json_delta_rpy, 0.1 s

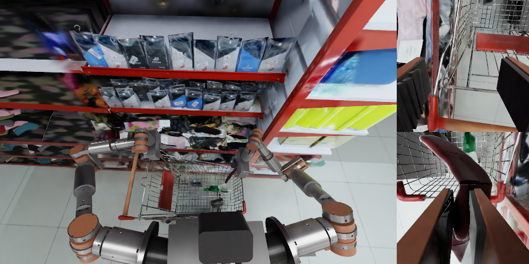R 326 -192 494, -12 7 -99, 99 -11 -12, 10. L 439 265 570, 10 -9 -99, -99 0 -10, 49. Camera 25 55 1538, 48 -2 -88, -4 -100 0

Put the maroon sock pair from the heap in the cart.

{"right": {"position": {"x": 0.7, "y": 2.9, "z": -3.1}, "grip": 0.00}, "left": {"grip": 0.69}}
